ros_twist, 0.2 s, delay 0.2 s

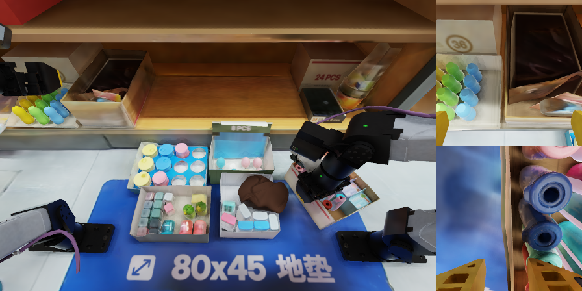R 115 -232 78, 0 0 -100, 37 -93 0, 29. L 274 450 314, 84 2 -54, 3 -100 1, 93. Camera -99 13 559, 61 2 -79, 3 -100 0

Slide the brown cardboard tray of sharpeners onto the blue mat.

right_twist: {linear: {x: -0.008, y: -0.011, z: 0.044}, angular: {x: 0.27, y: -0.71, z: -0.07}}
right_gripper: {position: 0.029}
left_twist: {linear: {x: 0.000, y: 0.000, z: 0.000}, angular: {x: 0.00, y: 0.00, z: 0.00}}
left_gripper: {position: 0.093}
